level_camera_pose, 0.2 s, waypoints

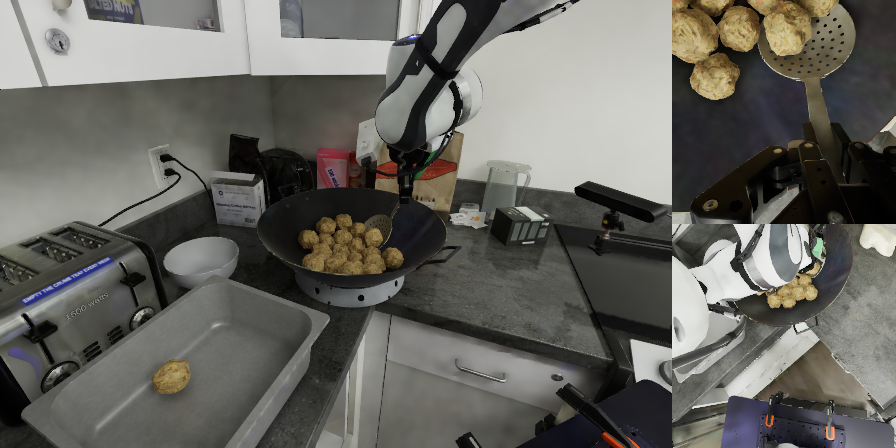R 166 296 726, 11 94 31, 10 -32 94, 17. Camera 492, 0 46 89, 100 -1 0
R542574432511594531510468594017

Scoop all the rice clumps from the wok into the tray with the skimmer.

R541573431511594531510468594000
